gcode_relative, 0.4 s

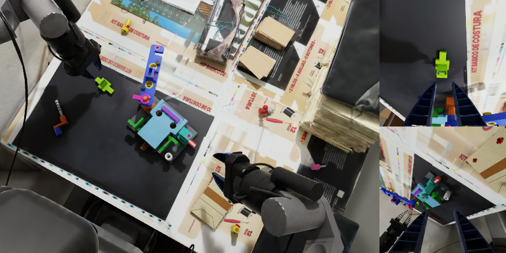R 319 -199 178, 14 55 -82, -83 -38 -40, 46. L 427 263 97, -5 -19 -98, 99 -15 -2, 29. Camera 229 -168 971, 19 10 -98, 44 -90 0

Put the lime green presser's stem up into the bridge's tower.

T2 G91 G1 X2.2 Y18.2 Z-16.6 A-1.6 B-0.2 C-2.8 S28.9
